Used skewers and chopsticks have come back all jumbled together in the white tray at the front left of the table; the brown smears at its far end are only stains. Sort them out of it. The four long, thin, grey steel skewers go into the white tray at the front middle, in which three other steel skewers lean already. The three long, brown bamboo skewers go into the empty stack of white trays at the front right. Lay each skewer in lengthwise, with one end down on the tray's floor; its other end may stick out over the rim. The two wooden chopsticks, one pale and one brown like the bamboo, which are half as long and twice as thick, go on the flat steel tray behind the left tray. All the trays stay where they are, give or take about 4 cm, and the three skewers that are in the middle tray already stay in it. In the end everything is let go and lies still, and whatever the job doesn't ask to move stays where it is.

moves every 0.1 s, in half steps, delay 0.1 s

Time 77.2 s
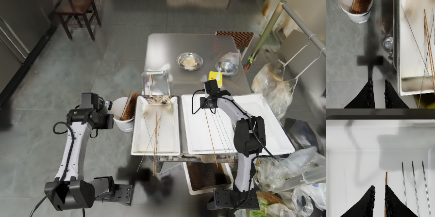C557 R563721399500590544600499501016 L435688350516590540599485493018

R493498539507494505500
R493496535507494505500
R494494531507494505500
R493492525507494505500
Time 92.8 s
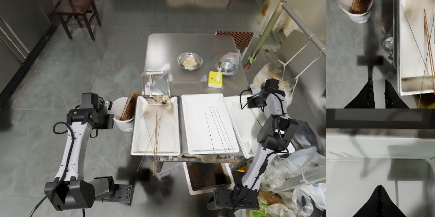C557 R631723400497591541599498512002 L435688350516590540599485493018

R490548486483498506499
R490540486485498504499
R490538486487498504499
R489538488489498505499
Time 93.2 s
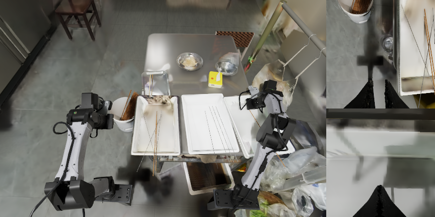C557 R631726399497592539599498513002 L435688350516590540599485493018

R489540488489500507499
R489546488489500507499
R489552488489500507499
R489550488489500507499
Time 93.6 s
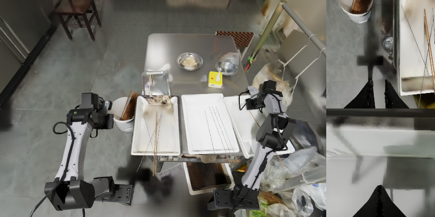C557 R631727399497592538599498513002 L435688350516590540599485493018

R489544488491500505499
R489542488491500505499
R489538488491500505499
R491532489491500505499
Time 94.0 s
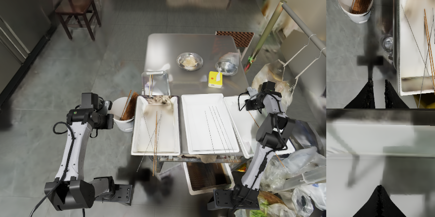C557 R630729399497592538599498513002 L435688350516590540599485493018

R491532489491500505499
R491532489491500505499
R491526489493500505499
R493514493495500503499
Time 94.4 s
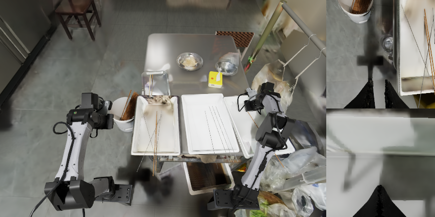C557 R630733398496593535599499513002 L435688350516590540599485493018

R496502497
hold
hold
R498498500500500502518
R498498500500500502518
